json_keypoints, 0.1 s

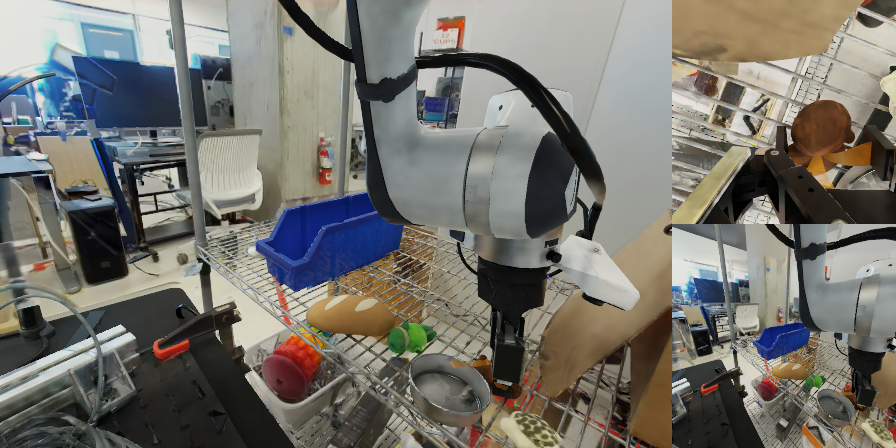R 614 -111 23, 4 -11 -99, -88 -48 2, 59. Camera 226 -239 352, 58 74 -35, 80 -60 4
{"arm": {"points": [609.0, -97.3, 142.2, 648.1, -91.9, 22.2, 579.3, -129.7, 23.8]}}

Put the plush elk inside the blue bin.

{"arm": {"points": [620.4, -97.4, 132.0, 645.0, -101.8, 13.1, 612.0, -121.2, 13.1]}}
